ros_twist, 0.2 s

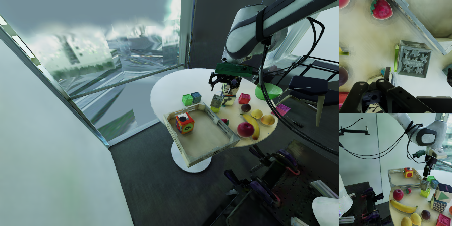R 591 -69 153, -2 -1 -100, 81 59 -2, 80. Camera 311 446 516, 59 -37 -72, -54 -84 -1

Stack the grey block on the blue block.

twist: {linear: {x: 0.004, y: 0.001, z: 0.001}, angular: {x: -0.01, y: -0.01, z: 0.04}}
gripper: {position: 0.081}
